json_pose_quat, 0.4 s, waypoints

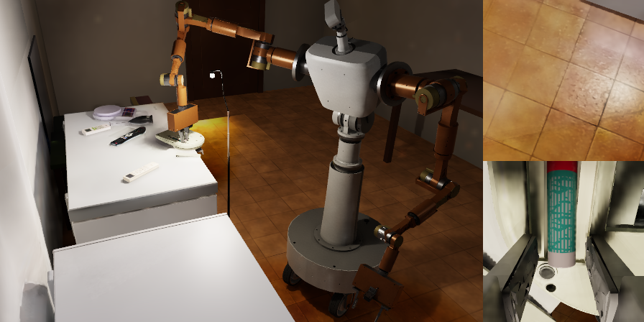R 563 -544 50, 0 0 -100, -98 -19 0, 23. L 528 457 -315, 49 -1 -87, 0 -100 1, 84. Base. Head -53 46. Camera 1599 945 850, -61 -65 -45, -73 69 0
{"right": {"position": [0.563, -0.544, 0.050], "rotation": [0.001, -0.771, 0.637, 0.000], "gripper": 0.023}, "left": {"position": [0.528, 0.457, -0.315], "rotation": [0.004, 0.968, 0.000, 0.253], "gripper": 0.084}, "base": [0.000, 0.000, 0.000], "head": [-0.927, 0.798]}

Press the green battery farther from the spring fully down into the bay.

{"right": {"position": [0.564, -0.549, 0.056], "rotation": [-0.001, -0.769, 0.639, 0.001], "gripper": 0.040}, "base": [0.000, 0.000, -0.001], "head": [-0.926, 0.798]}
